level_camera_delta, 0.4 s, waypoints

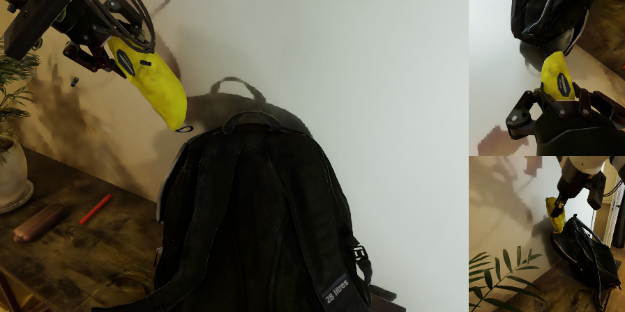R -172 118 567, 63 67 39, -76 62 17, 70. Camera 546, 2 48 88, 100 -3 0

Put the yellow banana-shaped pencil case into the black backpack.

R562641491468502504460
